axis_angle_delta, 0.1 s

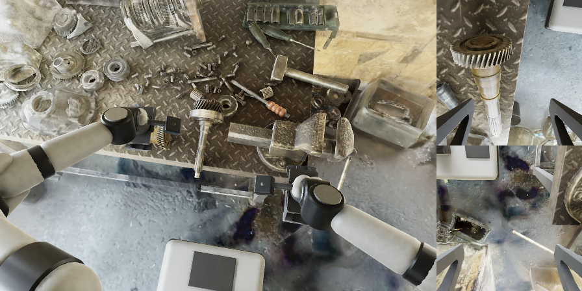R 301 -184 199, -2 1 -100, 100 0 -2, 89. L 427 236 152, 2 0 -100, -99 -11 -2, 74. Camera 124 -19 1000, 34 5 -94, 15 -99 0

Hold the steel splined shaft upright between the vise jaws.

left position: 1.4 0.6 -1.4; rotation: 0.00 0.82 0.58 0.6; gripper: 7.5
